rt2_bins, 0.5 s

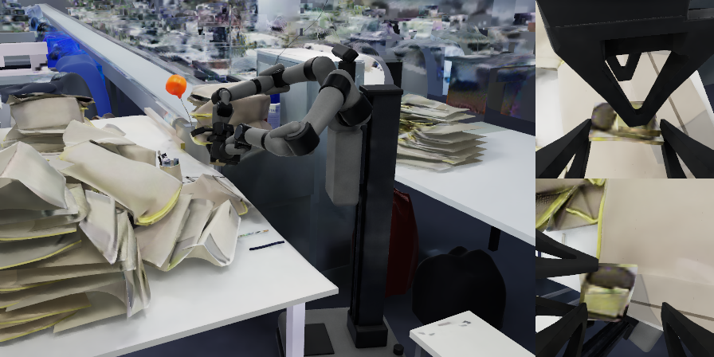R 431 -127 194, 7 54 -84, 41 -78 -46, 59. L 427 -87 197, 28 -74 -61, -96 -16 -25, 54. Camera 443 1799 812, -10 -93 -34, -99 10 0

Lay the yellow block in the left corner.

0 128 119 138 128 129 128 38 122 150 130 126 131 133 220
